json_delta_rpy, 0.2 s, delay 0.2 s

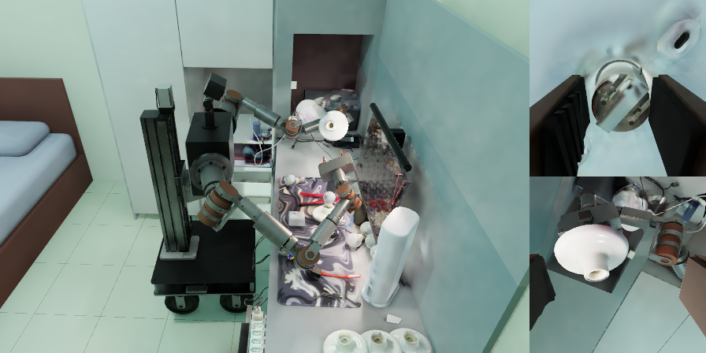R 613 -80 252, 4 100 -8, -90 0 -44, 72. L 644 123 298, -40 -84 36, 76 -8 65, 32. Base. Camera 277 -1550 1157, 2 83 -56, 100 -2 0

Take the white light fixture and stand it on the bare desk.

{"right": {"position": {"x": -6.5, "y": 21.9, "z": 19.8}, "rotation": {"roll": 1.5, "pitch": -3.3, "yaw": -0.1}}, "left": {"grip": 0.28}, "base": {"forward": 0.0, "left": 0.0, "turn_left": 0.3}}
